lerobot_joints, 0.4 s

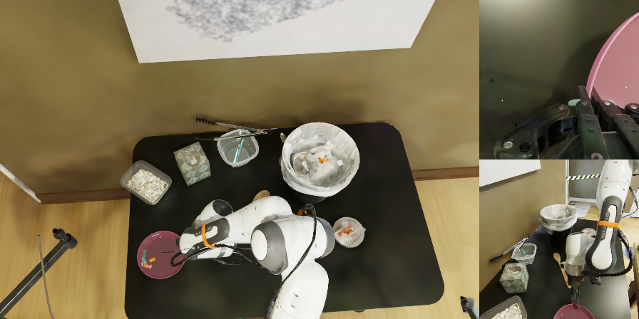R joints -19 42 43 -138 4 169 -1, 393 307 51, -16 44 -88, -18 87 47, 5. Camera -23 97 1602, 46 0 -89, 0 -100 0
{"j1.pos": -19.0, "j2.pos": 42.1, "j3.pos": 42.6, "j4.pos": -137.5, "j5.pos": 3.7, "j6.pos": 169.3, "j7.pos": -1.1, "grip.pos": 6}

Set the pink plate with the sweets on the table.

{"j1.pos": -15.9, "j2.pos": 46.2, "j3.pos": 39.7, "j4.pos": -133.7, "j5.pos": 2.2, "j6.pos": 172.4, "j7.pos": -2.5, "grip.pos": 0}
